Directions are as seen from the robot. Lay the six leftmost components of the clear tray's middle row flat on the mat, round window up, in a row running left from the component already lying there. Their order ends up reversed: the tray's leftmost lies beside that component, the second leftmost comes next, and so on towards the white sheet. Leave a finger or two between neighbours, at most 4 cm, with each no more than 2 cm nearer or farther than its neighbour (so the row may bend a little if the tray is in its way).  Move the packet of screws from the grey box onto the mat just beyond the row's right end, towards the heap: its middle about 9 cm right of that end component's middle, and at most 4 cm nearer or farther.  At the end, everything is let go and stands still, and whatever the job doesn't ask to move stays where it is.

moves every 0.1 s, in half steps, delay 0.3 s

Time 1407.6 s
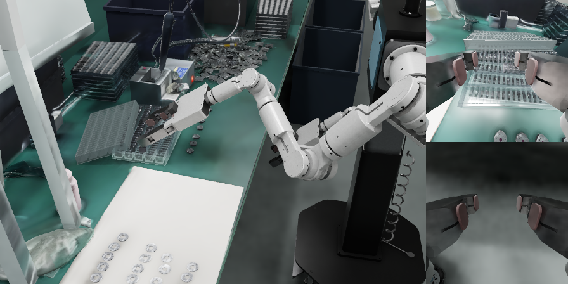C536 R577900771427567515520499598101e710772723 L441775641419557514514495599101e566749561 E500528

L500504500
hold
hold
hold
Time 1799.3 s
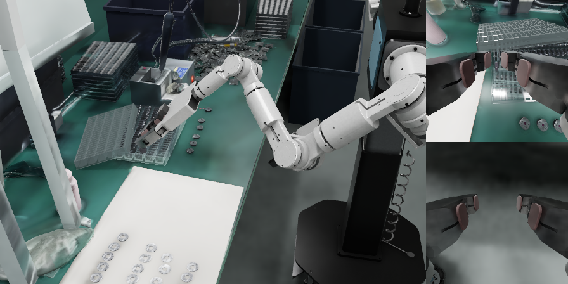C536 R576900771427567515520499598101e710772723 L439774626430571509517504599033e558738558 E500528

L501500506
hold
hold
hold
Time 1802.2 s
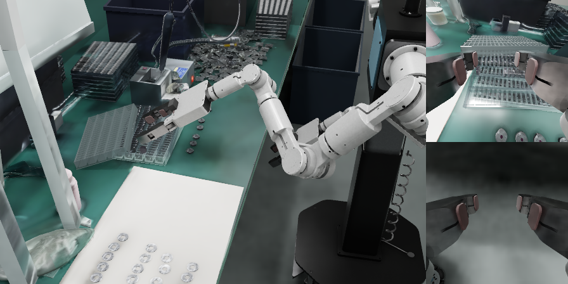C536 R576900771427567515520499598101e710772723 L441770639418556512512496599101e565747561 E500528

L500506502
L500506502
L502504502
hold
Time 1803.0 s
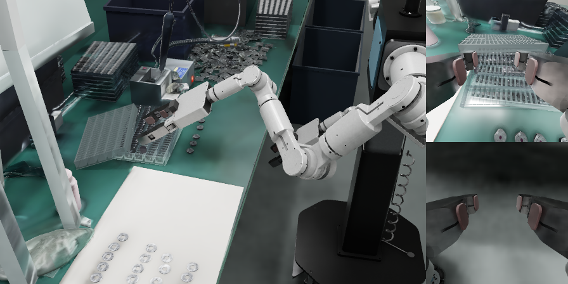C536 R576900771427567515520499598101e710772723 L441772640418556512512496599101e565748561 E500528

L496506499
L498506498
L497506496
L497506496
L498504498
L500504500
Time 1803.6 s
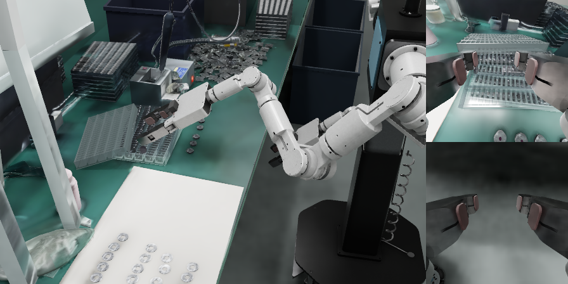C536 R576900771427567515520499598101e710772723 L440773640418556512512496599101e565748561 E500528

L500504500
L500506500e507508507
Le507508507
L500506500
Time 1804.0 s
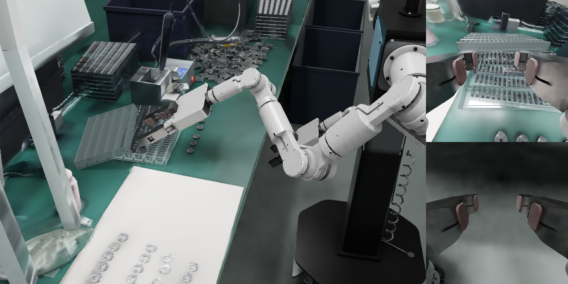C536 R576900771427567515520499598101e710772723 L440774640418556512512496599101e566748561 E500528

L500506502
L500506500
hold
L500504500
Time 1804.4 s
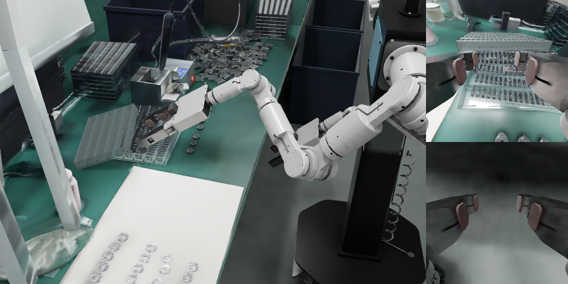C536 R576900771427567515520499598101e710772723 L440775640418556512512496599101e567749561 E500528

L500504500
hold
hold
hold
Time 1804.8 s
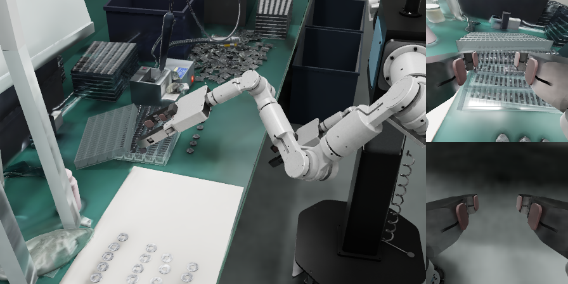C536 R576900771427567515520499598101e710772723 L440775639418555512512496599101e567749561 E500528

hold
L504500499
L506500499
hold
L504500499
L504498499
L504498499
L504498499
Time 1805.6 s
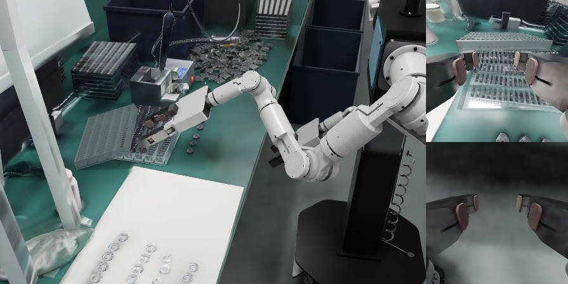C536 R576900771427567515520499598101e710772723 L440775639418555512512496599101e567750561 E500528

L504500499
L504500499
L506500499
L506500499
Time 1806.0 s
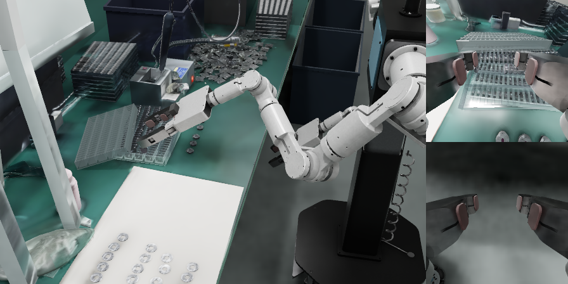C536 R576900771427567515520499598101e710772723 L441775639418555512512496599101e567750561 E500528

hold
hold
hold
hold
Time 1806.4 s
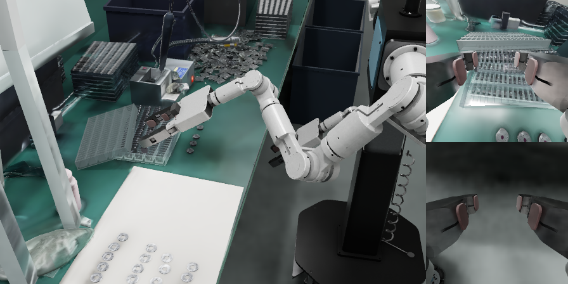C536 R576900771427567515520499598101e710772723 L442775639418555512512496599101e568750561 E500528

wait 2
L500496500
L500492502
L500488502
L498486500
L498486500
L498486498
L495488497
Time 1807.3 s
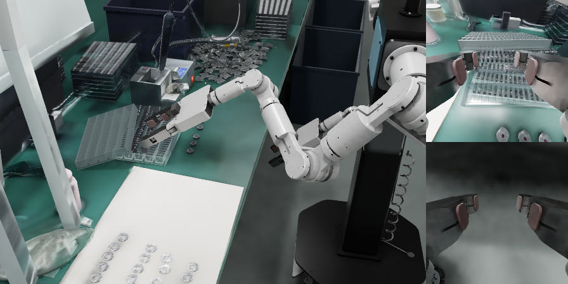C536 R576900771427567515520499598101e710772723 L442775639418556512512497599101e567750561 E500528

L493490495
L493496495
L495500497
L495500497
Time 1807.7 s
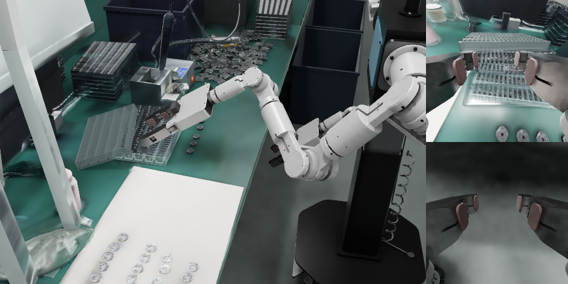C536 R576900771427567515520499598101e710772723 L442773639418556512512496599101e567749561 E500528

hold
hold
hold
hold
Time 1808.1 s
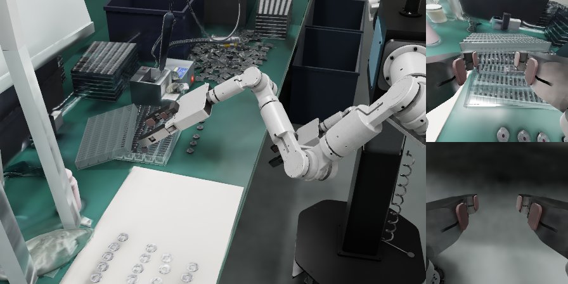C536 R576900771427567515520499598101e710772723 L441773638418556512511496599101e566749561 E500528

hold
L498500502
L499500504
L499500504
L497502507
L497502507
L499502504
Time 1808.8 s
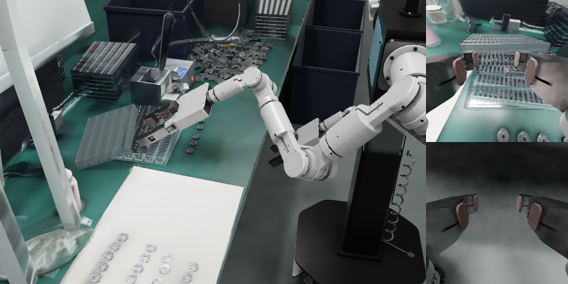C536 R576900771427567515520499598101e710772723 L441772638418556512512496599101e566749561 E500528

L501502504
L501504504
hold
hold
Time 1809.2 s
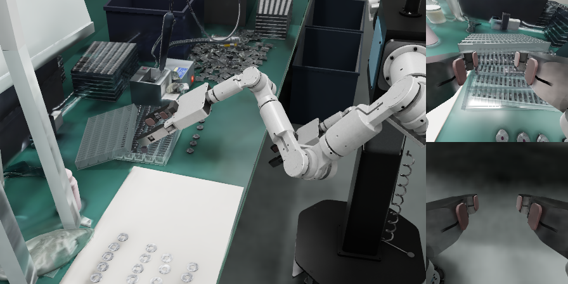C536 R576900771427567515520499598101e710772723 L441773639418556512512496599101e566749561 E500528

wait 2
L500502500
L500504500
L500506500
L500504500
L500504500
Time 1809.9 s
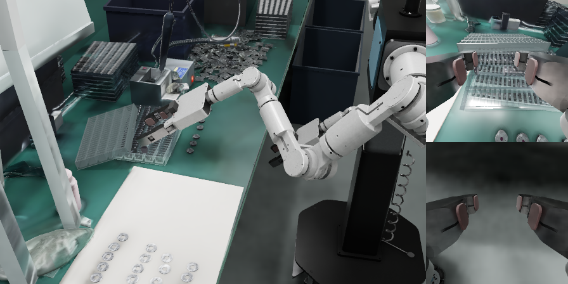C536 R576900771427567515520499598101e710772723 L440773640418556512512496599101e566749562 E500528

L500504500
L500506500
L500506500
L500506500
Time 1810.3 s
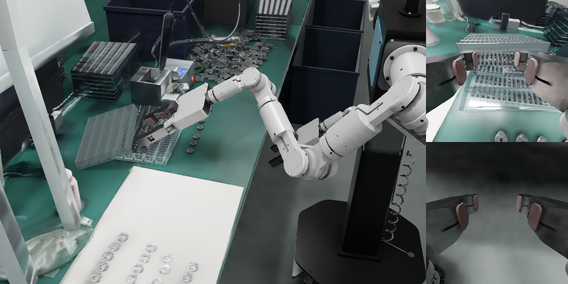C536 R576900771427567515520499598101e710772723 L440774640418556512512496599101e566749562 E500528

L500504500
L500504500
hold
L500504500
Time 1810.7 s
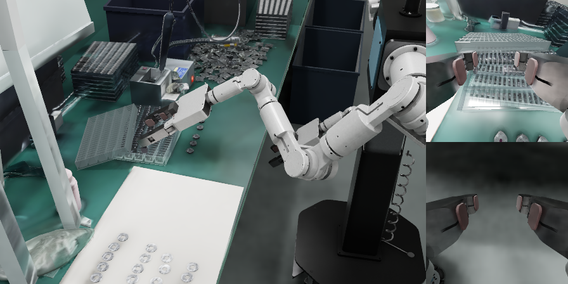C536 R576900771427567515520499598101e710772723 L440775640418556512512496599101e567749561 E500528

L500506500
L500504498
hold
hold
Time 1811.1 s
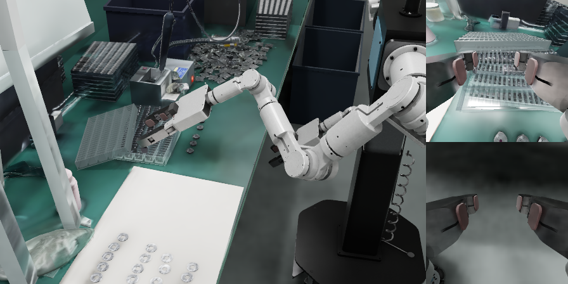C536 R576900771427567515520499598101e710772723 L440775640418556512512496599101e567749561 E500528

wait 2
L502500500
L504500499
L506500501
L504500501
L504500499
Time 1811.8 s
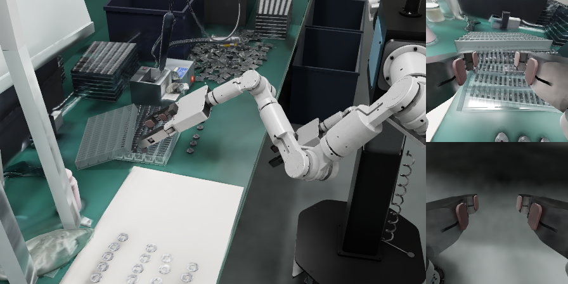C536 R576900771427567515520499598101e710772723 L440775640418556512512496599101e567750561 E500528

L504500499
L504500499
L506500499
L506500499
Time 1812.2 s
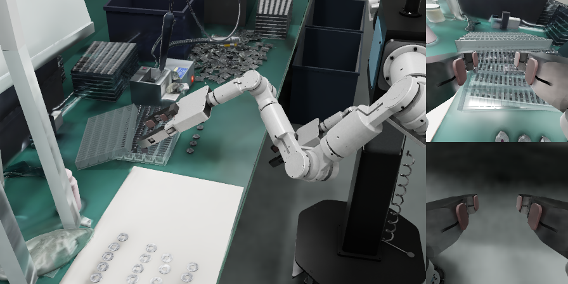C536 R576900771427567515520499598101e710772723 L441775640418555512512496599101e567750561 E500528

L504500499
L504500499
L504500499
hold
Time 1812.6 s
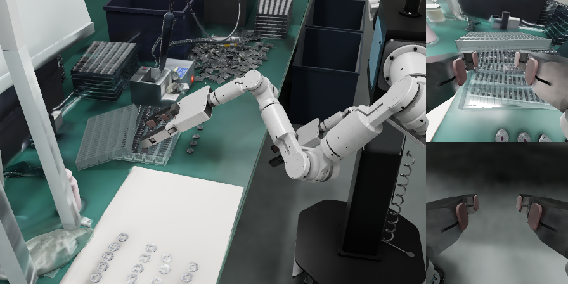C536 R576900771427567515520499598101e710772723 L442775640418555512512496599101e568750561 E500528

hold
hold
hold
hold
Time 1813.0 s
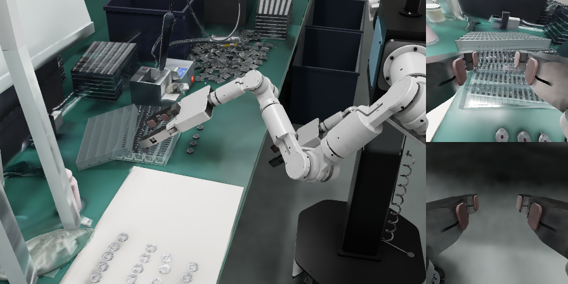C536 R576900771427567515520499598101e710772723 L442775640418555512512496599101e568750561 E500528

hold
L500502502
L499502504
L496502503
L495502503
L494500501
L494500501
L494502501
L494502501
L496500501
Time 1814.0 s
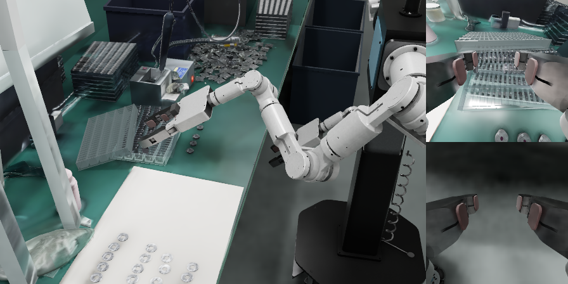C536 R576900771427567515520499598101e710772723 L441775640418555512512496599101e567750561 E500528

L496500503
L494500501
L496500501
L496500503
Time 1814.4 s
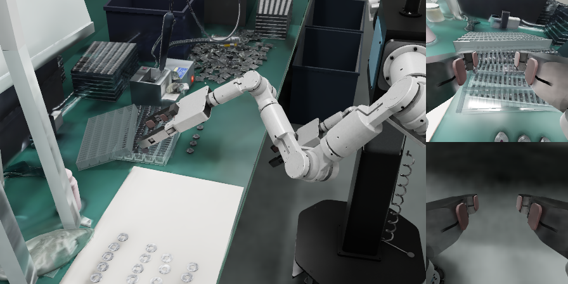C536 R576900771427567515520499598101e710772723 L440776640418555512512496599101e567750561 E500528

L494500501
hold
L496498501
L494498501
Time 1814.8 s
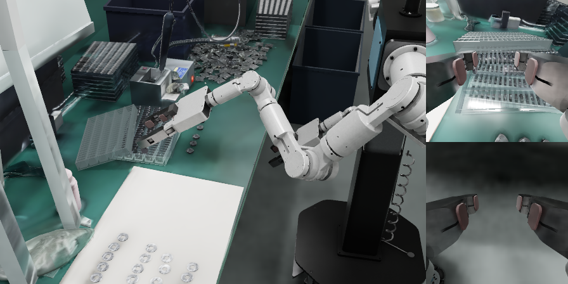C536 R576900771427567515520499598101e710772723 L439776640418555512512496599101e567749561 E500528

hold
L496500501
L496500503
hold
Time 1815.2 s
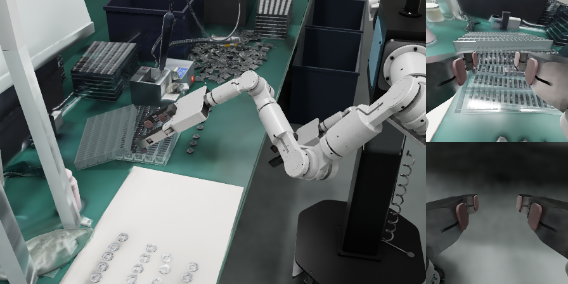C536 R576900771427567515520499598101e710772723 L439776640418555512512496599101e567749561 E500528

hold
hold
hold
hold
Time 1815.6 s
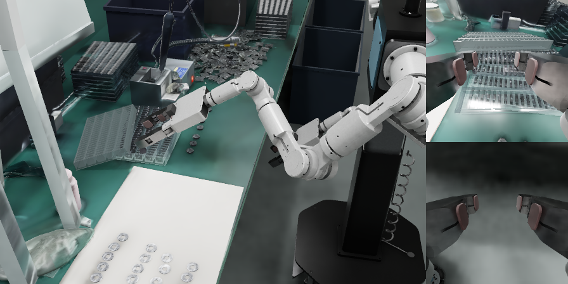C536 R576900771427567515519499598101e710772723 L438776640418556512512496599101e566749562 E500528

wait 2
L500498498
L499496496
L500492498
L498490500
L498488500
L498488498
L498488500
L496486501
L496486501
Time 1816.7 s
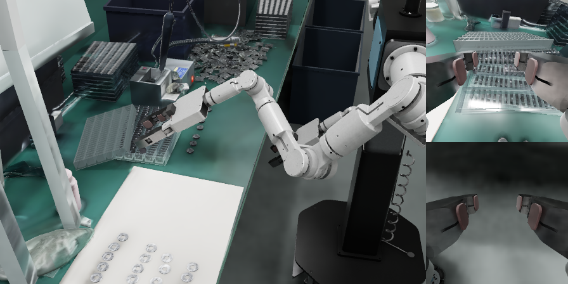C536 R576900771427567515520499598101e710772723 L438776640418556512512497599101e566748562 E500528

L498488498
L502492498
L503494495
L503496495
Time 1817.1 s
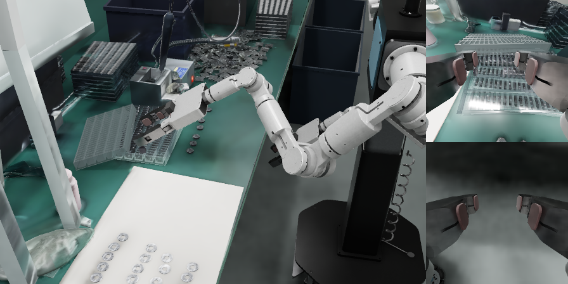C536 R576900771427567515520499598101e710772723 L438773640418556512511496599101e565747562 E500528

L501498496
L501498496
L503498495
L504498497
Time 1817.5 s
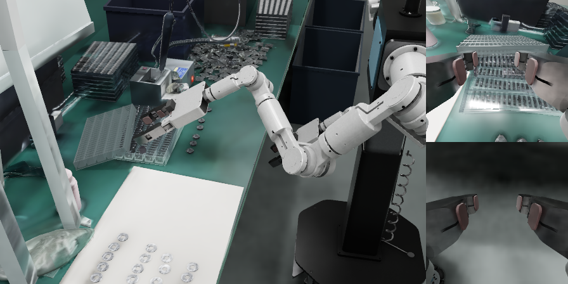C536 R576900771427567515520499598101e710772723 L438772640418556512512496599101e565747562 E500528

L503500495
L503502495
L503500495
L503500495
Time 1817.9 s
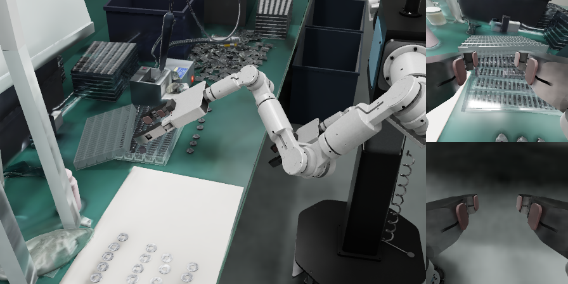C536 R576900771427567515520499598101e710772723 L439771639418556512512496599101e565747562 E500528

L503500495
L501500496
hold
hold
